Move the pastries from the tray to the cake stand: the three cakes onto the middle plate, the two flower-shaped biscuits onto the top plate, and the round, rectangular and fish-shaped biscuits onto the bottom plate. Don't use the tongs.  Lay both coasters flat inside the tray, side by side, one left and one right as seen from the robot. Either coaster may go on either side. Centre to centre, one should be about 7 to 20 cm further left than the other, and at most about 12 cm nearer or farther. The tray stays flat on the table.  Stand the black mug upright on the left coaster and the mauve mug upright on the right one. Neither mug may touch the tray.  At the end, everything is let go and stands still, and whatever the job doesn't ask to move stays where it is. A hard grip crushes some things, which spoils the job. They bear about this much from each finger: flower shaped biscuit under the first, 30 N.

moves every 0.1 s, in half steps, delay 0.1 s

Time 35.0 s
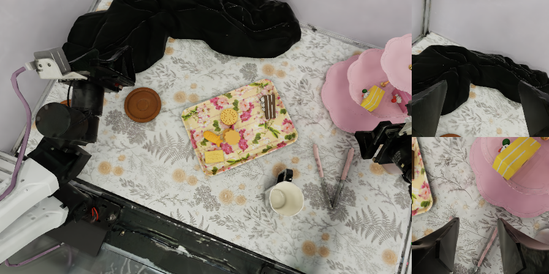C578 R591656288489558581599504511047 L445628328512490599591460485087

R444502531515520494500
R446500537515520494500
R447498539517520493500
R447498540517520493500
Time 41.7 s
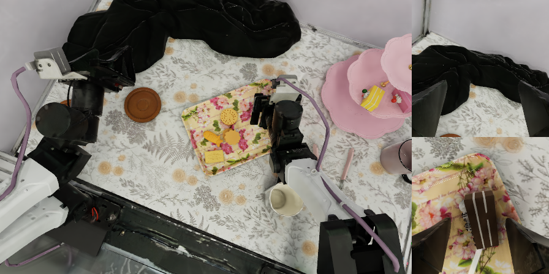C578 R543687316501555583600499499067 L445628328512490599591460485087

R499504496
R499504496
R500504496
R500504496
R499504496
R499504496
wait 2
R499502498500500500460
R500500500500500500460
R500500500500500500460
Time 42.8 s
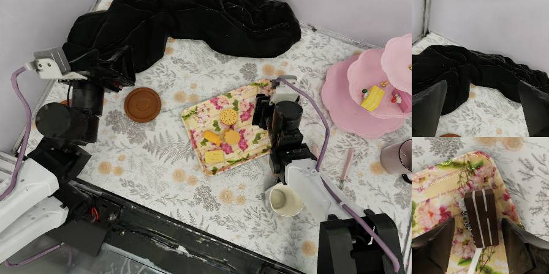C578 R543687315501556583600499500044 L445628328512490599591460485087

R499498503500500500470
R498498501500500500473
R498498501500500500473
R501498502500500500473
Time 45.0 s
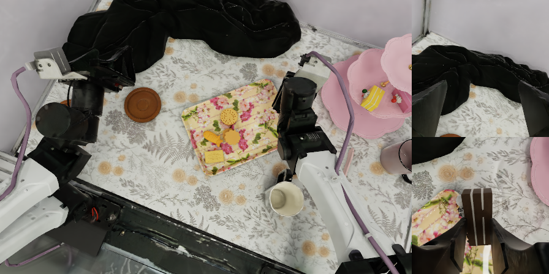C578 R555664318532553578593499464028 L445628328512490599591460485087

R568462499505566496490
R569472494502566495490
R569472490501566493490
R570468487501566493490
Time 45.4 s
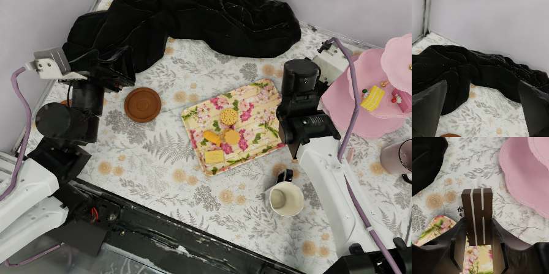C578 R562658320552550569580500440028 L445628328512490599591460485087

R569466485501564493490
R564470481499558492490
R559478476497552493490
R549486472496540491490
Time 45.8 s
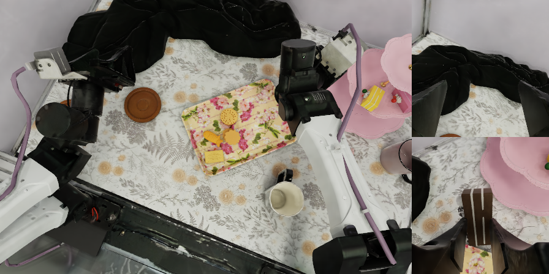C578 R568653322567549556563501423028 L445628328512490599591460485087

R545490471494534491490
R540488471496530491490
R539482480499530492490
R542480481499530492490
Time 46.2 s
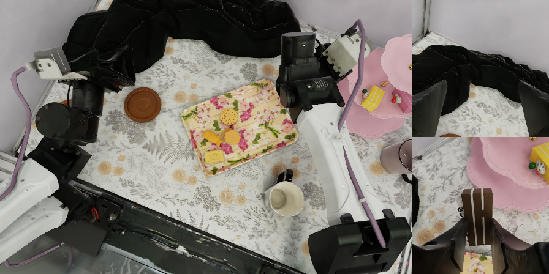C578 R571653321574549546553500415028 L445628328512490599591460485087

R542480481498530490490
R541482479496528491490
R533486476496524489490
R528490474494518490490
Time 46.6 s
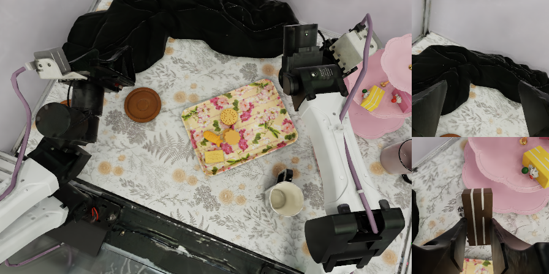C578 R574651322578548540545501411028 L445628328512490599591460485087

R524490473494514490490
R522488478496510491490
R521486483498510490490
R520486486498510490490
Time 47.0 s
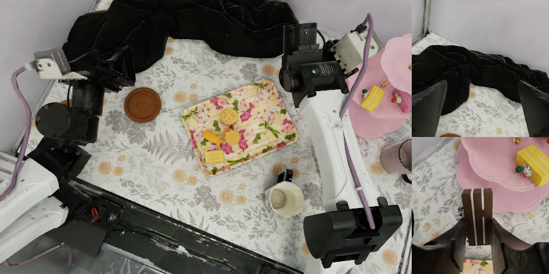C578 R575652321579549537542499409028 L445628328512490599591460485087

R518488486499508492490
R513490490500506494490
R509496494
R503498497
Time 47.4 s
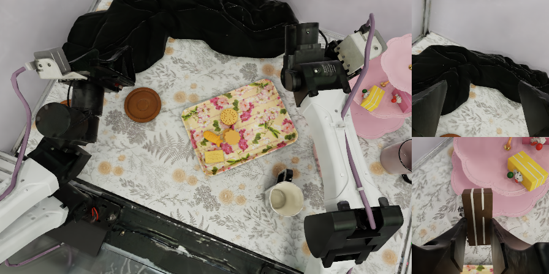C578 R577650319582546534539498408028 L445628328512490599591460485087

hold
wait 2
R518502508
R541504516
R560506526
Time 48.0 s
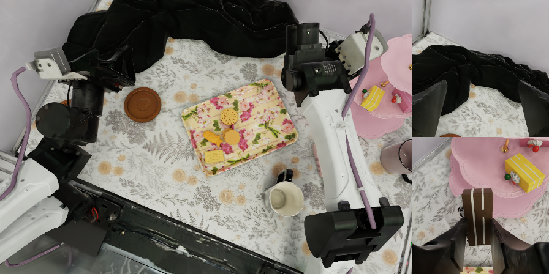C578 R579650319583545533538497408028 L445628328512490599591460485087

R569508533
R561512540500494504490
R545512542500490504490
R527508541502488506490
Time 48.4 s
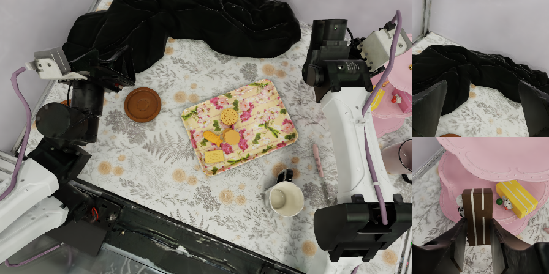C578 R591650320585544529534496406028 L445628328512490599591460485087

R519508536502488506490
R514510535504490505490
R512510534504490505490
R510512530504490505490
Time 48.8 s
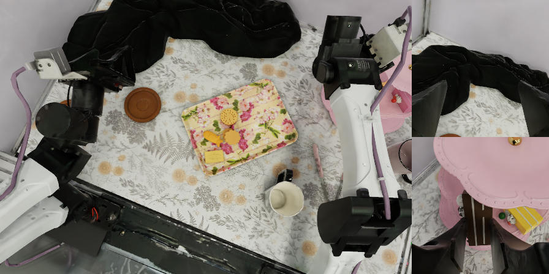C578 R596651323585544529535495406027 L445628328512490599591460485087

R505514528504490505490
R505514528504492505490
R502518527504492505490
R501524525502492506490
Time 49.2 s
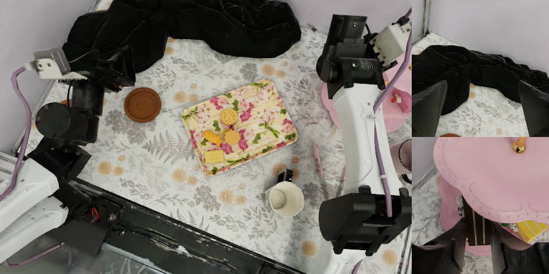C578 R598652324585544530535496407027 L445628328512490599591460485087

R499518524502492506490
R497510520504492505490
R495508519504492505490
R493506520504492505490
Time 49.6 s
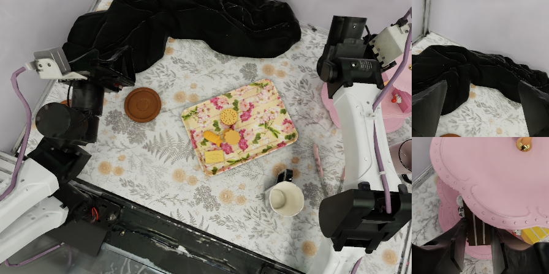C578 R599654325584545530535495407027 L445628328512490599591460485087

R492506518504492505490
R492508518501492504490
R493506516501492504490
R496506510501494502490
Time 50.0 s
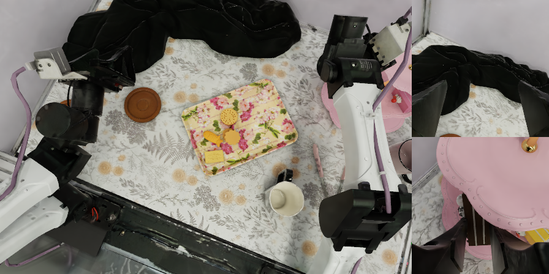C578 R599654326584545532537497407027 L445628328512490599591460485087

R497506508
R499504503
R499506498
R500506496
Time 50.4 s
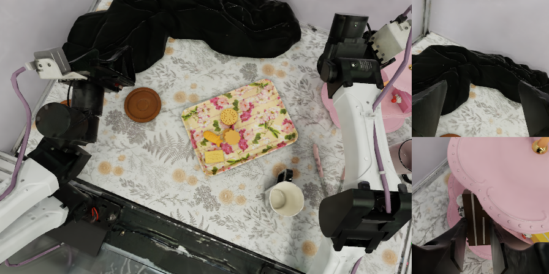C578 R598654328582545534539498408027 L445628328512490599591460485087

R500506496
R500504496
hold
hold
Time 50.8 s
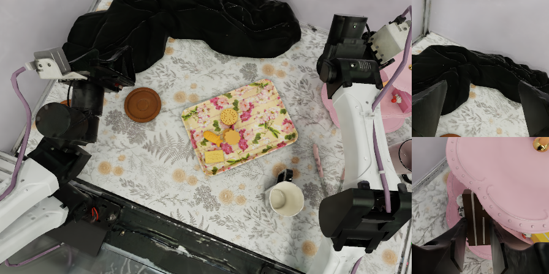C578 R598655327582546534539498408027 L445628328512490599591460485087

hold
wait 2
R501494497500502500531
R501492497500502500531
R478480489500502500529
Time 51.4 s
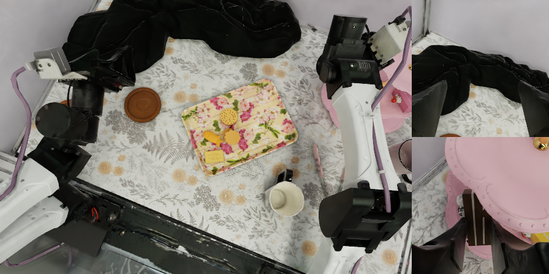C578 R598655327582546534539497408041 L445628328512490599591460485087

R456470481
R433458473502498499500
R418442468
R410438465506490500500
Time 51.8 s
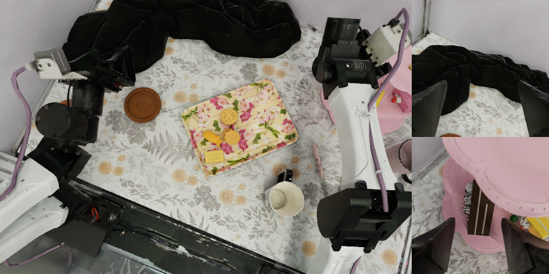C578 R594657325582548532540494408057 L445628328512490599591460485087

R413432461508484499500
R419448459509474501500
R420460472512466502500
R414474485512456504500
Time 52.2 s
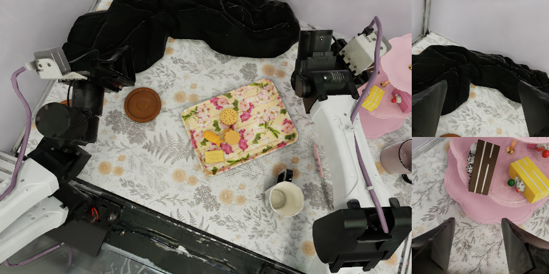C578 R581656319578549538548491413057 L445628328512490599591460485087

R406484497513448506500
R400488503514442507500
R399486506514440507500
R398484509516440509500
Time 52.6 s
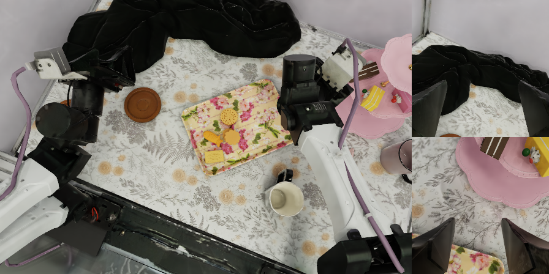C578 R570661313567552553566490425057 L445628328512490599591460485087

R395482507516440509500
R395484506514438509500
R392484504514438507500
R392486504512438508500
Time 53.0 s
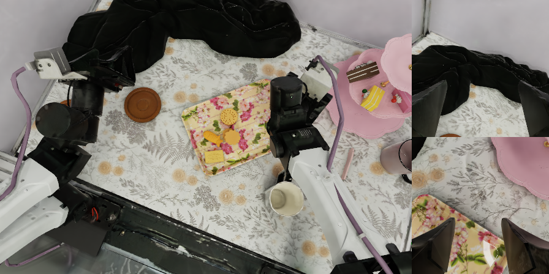C578 R557666311550554568583493445057 L445628328512490599591460485087

R389486503512438508500
R389486501512438508500
R389488497512436508500
R388488495512436508500
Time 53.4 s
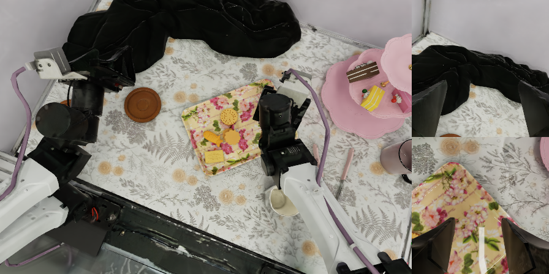C578 R544671308529557577595494469057 L445628328512490599591460485087

R386486496512436508500
R391482496512440508500
R399478500512444508500
R411476499512452508500
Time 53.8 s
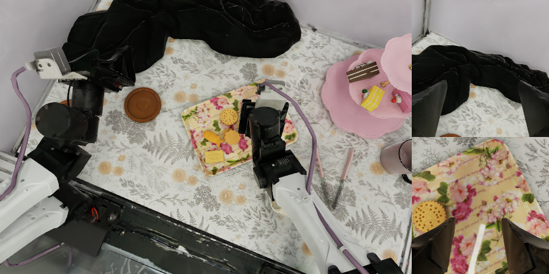C578 R531677305507559580600496495057 L445628328512490599591460485087

R435470504514464507500
R441472504512470508500
R447472502511474506500
R447474502511474506500
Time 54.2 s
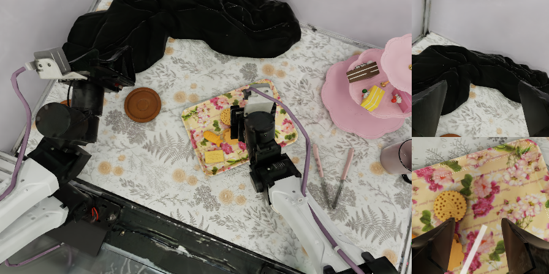C578 R524678305494559581599497510057 L445628328512490599591460485087

R451478500509476505500
R455480501509478505500
R458480502509480505500
R457482500509480505500
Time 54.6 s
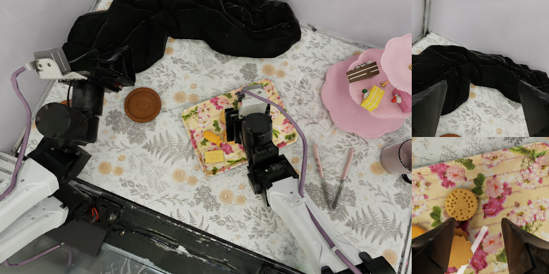C578 R521678304487559580598498517057 L445628328512490599591460485087

R457484500507480506500
R461484500507482506500
R468482502507486506500
R474482504507490506500
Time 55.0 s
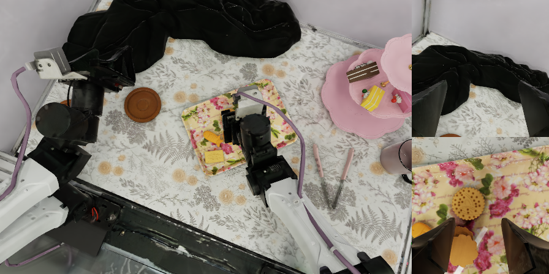C578 R518678304483558580598498522057 L445628328512490599591460485087

R475482503506490504500
R475484503506492504500
R475484503506492504500
R478484504506492504500
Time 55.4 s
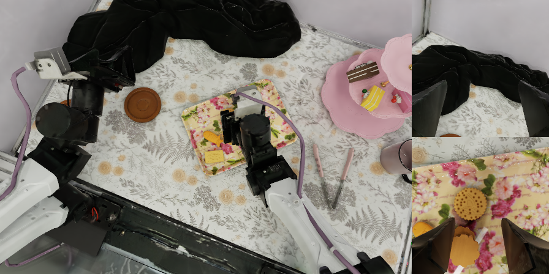C578 R517678303482558579597498523057 L445628328512490599591460485087

R487486505506494504500
R495488504
R500490504
R503494501
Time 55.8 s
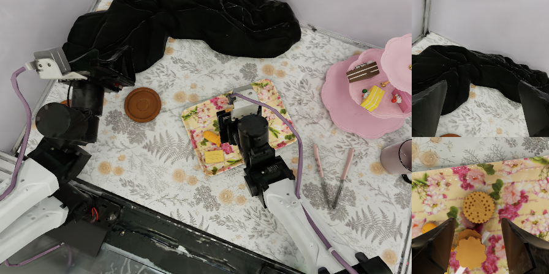C578 R515677304478556580596499527057 L445628328512490599591460485087

R504496500
R504496500
R504496500
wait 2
R498518512500502500520
R494534522500502500520
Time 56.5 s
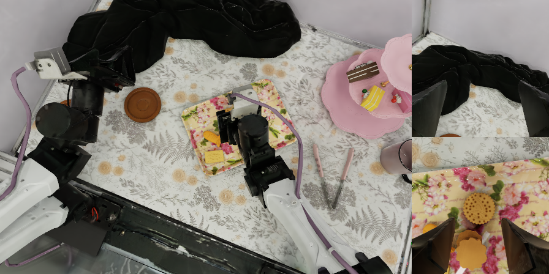C578 R514676304478556580596500527060 L445628328512490599591460485087

R493540525500502500515
R493552526
R494548528
R493536531
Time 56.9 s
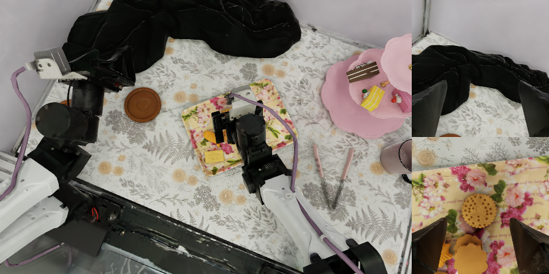C578 R514681305478556580596500527077 L445628328512490599591460485087

R491526532
R491516527
R493514525
R494516522
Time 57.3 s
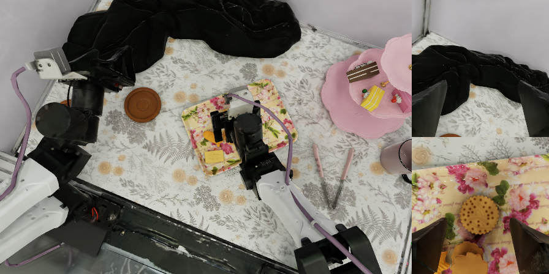C578 R514685307478556580596500527077 L445628328512490599591460485087

R494522522
R494526522
R493526520
R495518519
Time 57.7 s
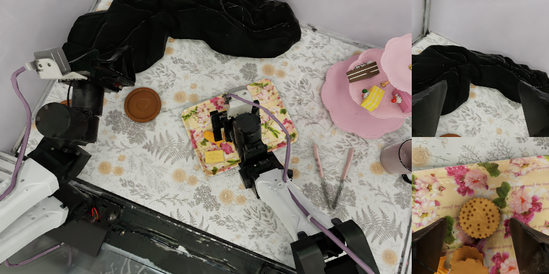C578 R513687308478556580596500527077 L445628328512490599591460485087

R494510517
R496506517
R496506517
R495508515
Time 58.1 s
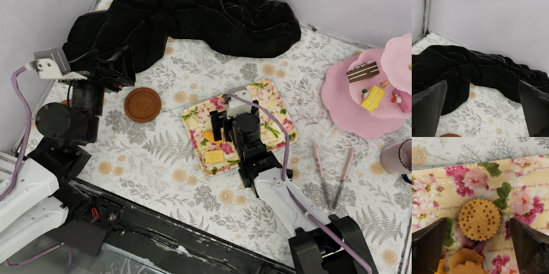C578 R513688308478556580596500527077 L445628328512490599591460485087

R495508515
R496508512
R498508505
R501504502
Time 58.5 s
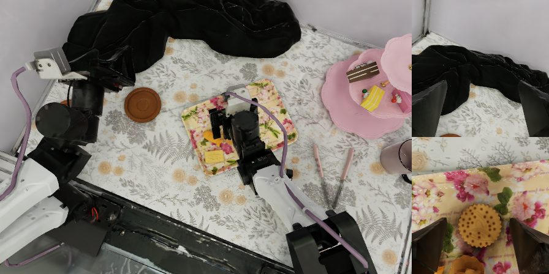C578 R513689310478555580596500527077 L445628328512490599591460485087

hold
hold
hold
R500500500500500500460
R500500500500500500460
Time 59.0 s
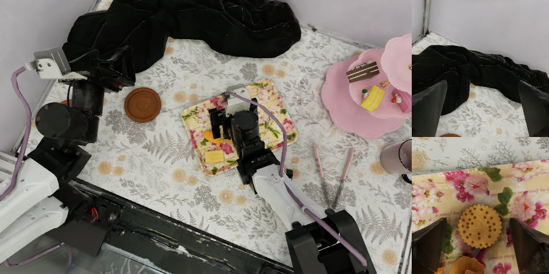C578 R512689310478556580596500527072 L445628328512490599591460485087

R500500500500500500460
R500500500500500500460
R500500500500500500460
R500500500500500500460
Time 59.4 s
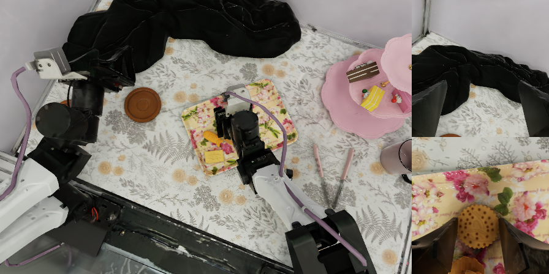C578 R512689310478556580596500527050 L445628328512490599591460485087

R500454500
R500410500
R501412497
R502422495
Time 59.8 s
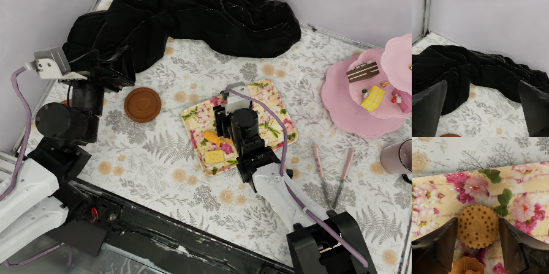C578 R512686311478556580596500527050 L445628328512490599591460485087

R503452492
R506488487
R505496485495500498490
R504492490
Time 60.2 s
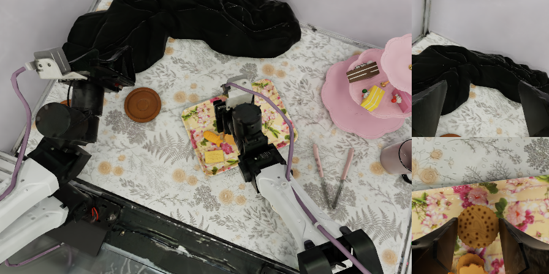C578 R512679311478555581596500527050 L445628328512490599591460485087

R503488492
R502486495
R501484497
R502490499
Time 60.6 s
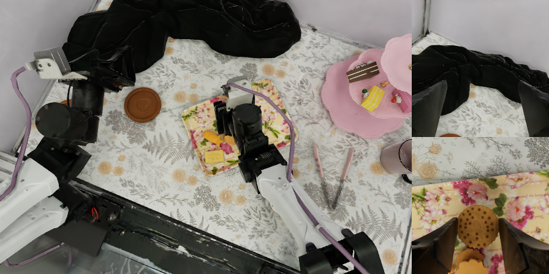C578 R512679310478556580596500527050 L445628328512490599591460485087

hold
R501508497
R501508497
R501508497
R501508497
R501508497
R501508497
R501508497
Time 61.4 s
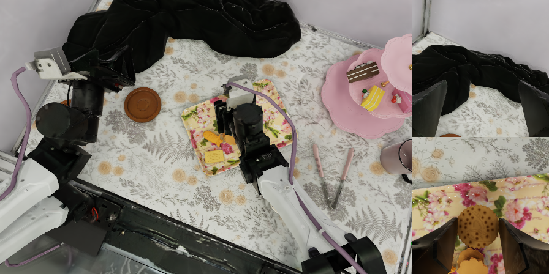C578 R512677310478555580596500527050 L445628328512490599591460485087

R500506500
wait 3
R526494496502512499490
R553486487503524501490
R580478479504534500490
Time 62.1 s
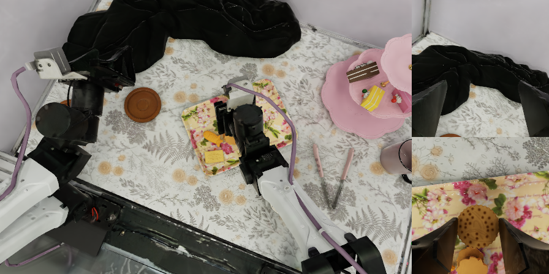C578 R513679309479556580597499526050 L445628328512490599591460485087

R593460480507542501490
R595446486512546502490
R594448486512546502490
R595460479507548501490
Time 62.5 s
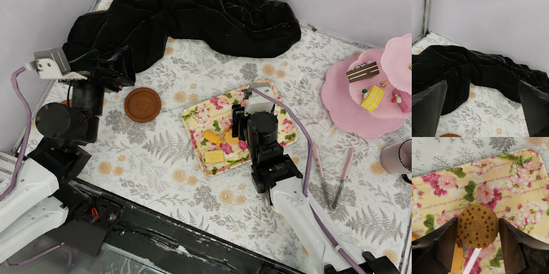C578 R526675306493555583600498509050 L445628328512490599591460485087

R598468476504548500490
R599470473504548500490
R600472469504548500490
R601474466502548499490
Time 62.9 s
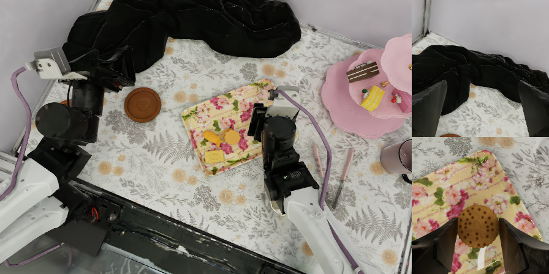C578 R539670303510551585599499489050 L445628328512490599591460485087

R600474464502548499490
R598480465502548499490
R597488463501548497490
R597500461499548498490
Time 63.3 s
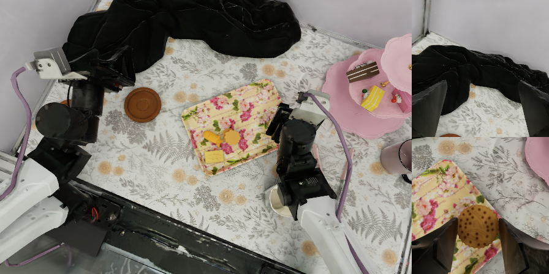C578 R553666300528549583595499469050 L445628328512490599591460485087

R597508461499548498490
R597516461501546497490
R597520461501546497490
R593522469503544497490
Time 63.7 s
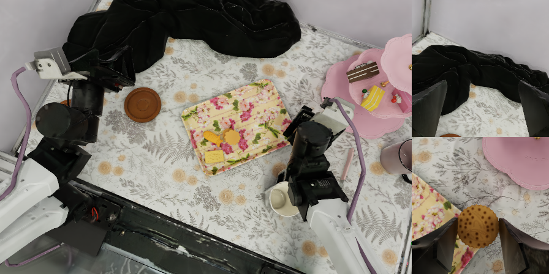C578 R566668295544549575587498450050 L445628328512490599591460485087

R590520481506542498490
R587524497506536498490
R585534507503530497490
R581534524501522497490
